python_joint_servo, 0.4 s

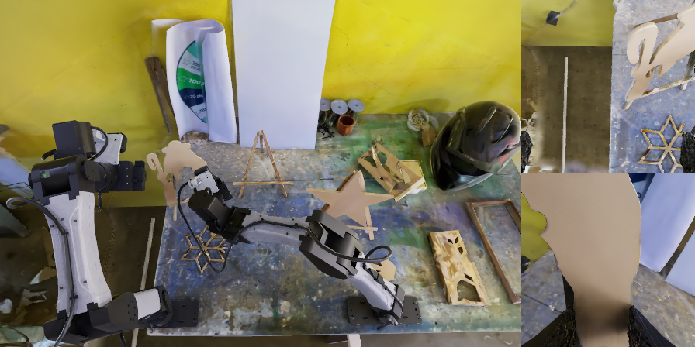R joints 65 132 97 10 45 7, 362 189 142, 91 28 -30, 35 -92 20, 35. L joints 13 76 99 -83 7 11, 276 358 312, 50 1 -87, 0 -100 -1, 94. Camera -101 25 955, 51 0 -86, -2 -100 -1
right.servo_j([1.140, 2.298, 1.689, 0.167, 0.781, 0.119])
right.gripper.move(0.035)
left.servo_j([0.233, 1.326, 1.723, -1.448, 0.114, 0.197])
left.gripper.move(0.094)

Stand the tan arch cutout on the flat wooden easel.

right.servo_j([1.131, 2.292, 1.694, 0.171, 0.766, 0.110])
right.gripper.move(0.021)
